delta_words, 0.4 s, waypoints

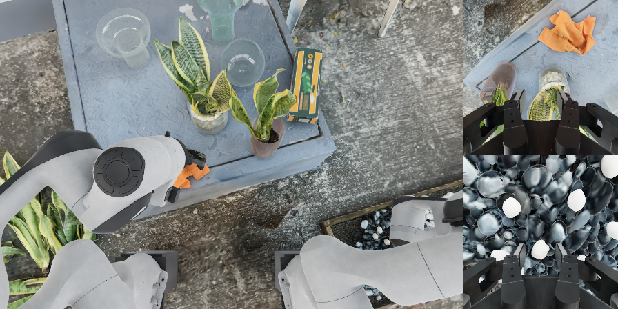R 613 1333 -8, -10 99 -2, 28 1 -96, 40. L -121 722 205, 12 93 35, -94 0 33, 42. Camera 1406, -2 96 26, 100 2 0

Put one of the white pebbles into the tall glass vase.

R right 0 open 1 L right 1 down 1 away 3 tipaway 0
